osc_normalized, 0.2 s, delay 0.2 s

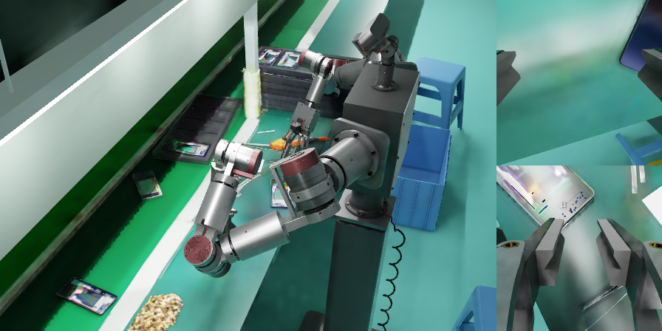R 267 -178 74, 21 46 -86, 91 -42 -1, 27. L 309 359 106, 13 -11 -99, -21 -97 8, 82. Camera -254 1518 1251, 31 -77 -56, -93 -37 0

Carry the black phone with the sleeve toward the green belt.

[0.013, -0.230, 0.057, -0.042, 0.016, 0.002, 0.09, -0.005, -0.348, -0.034, -0.097, -0.113, -0.167, -0.98]
